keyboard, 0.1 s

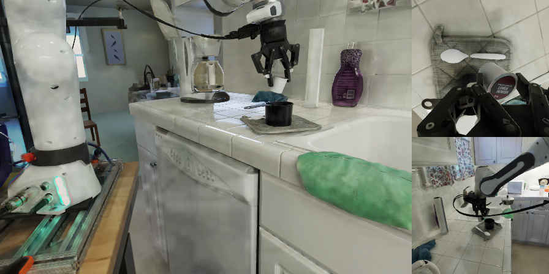R 216 63 764, 17 99 0, 97 -17 16, 48. Camera 185, -1 29 96, 100 5 0

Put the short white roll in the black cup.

> a2 s14 j1 x39
